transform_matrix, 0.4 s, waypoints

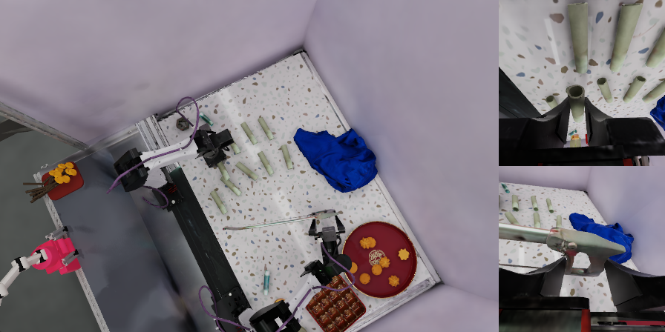R 465 -145 172, 45 89 -11, 88 -41 25, 72. L 243 248 85, 8 2 -100, 99 -9 8, 25. Camera 219 -13 1434, 9 13 -99, 84 -54 0
right matrix: -0.176 0.877 0.448 0.465 0.209 -0.411 0.887 -0.145 0.962 0.250 -0.110 0.172; gripper: 0.072
left matrix: 0.088 0.993 0.078 0.243 0.996 -0.089 0.017 0.248 0.024 0.076 -0.997 0.085; gripper: 0.025

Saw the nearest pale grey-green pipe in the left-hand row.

right matrix: -0.179 0.876 0.448 0.465 0.209 -0.412 0.887 -0.145 0.962 0.252 -0.109 0.173; gripper: 0.030
left matrix: 0.041 0.999 0.007 0.200 0.999 -0.041 0.011 0.299 0.012 0.007 -1.000 0.065; gripper: 0.000
